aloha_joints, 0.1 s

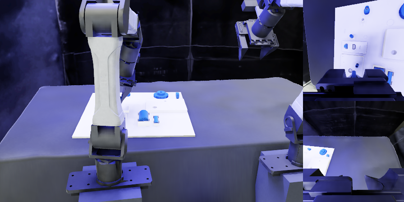R joints 0 73 71 -43 0 1, 330 -249 209, 70 0 -71, -1 -100 -1, 74. L joints -15 96 70 -52 -18 -8, 303 218 81, 27 24 -93, -4 -97 -26, 13. Camera -576 231 441, 92 -13 -38, -14 -99 0
[-0.257, 1.673, 1.226, -0.909, -0.306, -0.144, 0.18, -0.003, 1.274, 1.231, -0.748, -0.004, 0.011, 1.00]

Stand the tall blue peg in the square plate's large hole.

[-0.224, 1.658, 1.168, -0.895, -0.368, -0.162, 0.00, -0.003, 1.274, 1.231, -0.748, -0.004, 0.011, 1.00]
